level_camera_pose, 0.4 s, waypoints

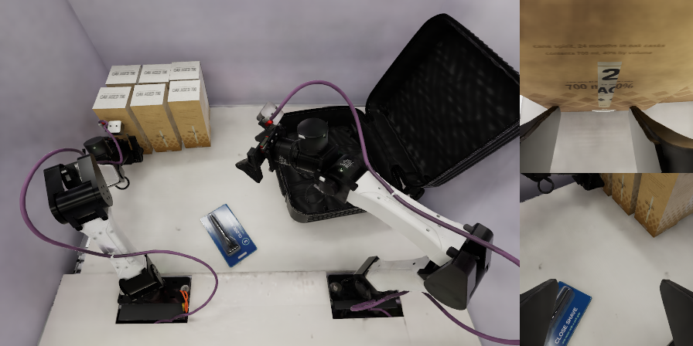R -20 533 392, -86 22 46, 48 0 88, 94. L -475 802 590, -3 40 92, 100 -2 5, 62. Camera 852, 1 85 52, 100 -1 0
R495633348414522546548500588094 L381700398497540592600498505062

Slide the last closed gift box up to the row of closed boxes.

R495633348414523546548500588094 L381698400496536593600498506062
